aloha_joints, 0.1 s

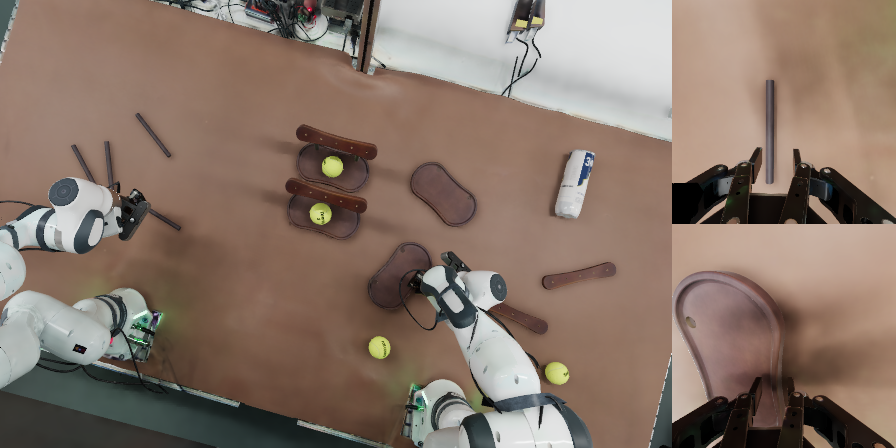R joints 22 10 -3 -153 58 148 -12, 319 -350 25, -20 40 -89, -39 -87 -30, 30. L joints -11 -15 17 -170 1 154 109, 302 544 87, -5 -8 -100, -97 26 3, 37. Camera 367 -64 1436, 6 1 -100, 28 -96 1
[-0.190, -0.270, 0.302, -2.974, 0.023, 2.686, 1.909, 0.43, 0.380, 0.174, -0.049, -2.678, 1.006, 2.577, -0.217, 0.35]

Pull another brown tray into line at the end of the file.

[-0.205, -0.238, 0.316, -2.944, -0.021, 2.708, 1.947, 0.43, 0.377, 0.155, -0.052, -2.689, 1.004, 2.573, -0.218, 0.35]
